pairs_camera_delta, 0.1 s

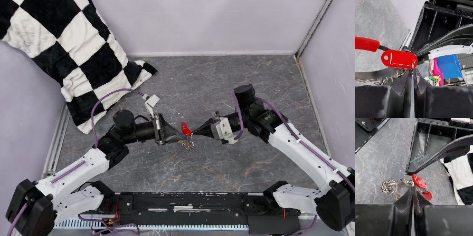R 59 47 786, -94 33 13, -34 -93 -11, 1. L 17 56 789, 97 -18 17, 18 0 -98, 2. Camera 963, -3 -49 -87

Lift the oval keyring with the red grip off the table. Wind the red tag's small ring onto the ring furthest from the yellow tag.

R: position x=+1 y=+2 z=-3 rotation rx=+1.5 ry=+0.2 rz=-2.0 grip=-1 | L: position x=+0 y=+0 z=-3 rotation rx=+4.1 ry=-0.6 rz=+5.0 grip=-2
